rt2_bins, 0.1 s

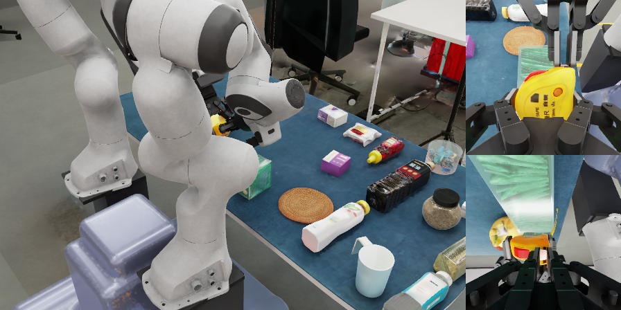R 256 0 193, -5 77 -64, -100 -5 2, 10. L 277 47 153, 5 -70 -71, -100 -6 -1, 63. Camera -427 -938 917, 49 65 -58, 80 -60 -1

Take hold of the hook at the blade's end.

0 129 118 139 128 128 128 254 128 128 128 128 128 128 184
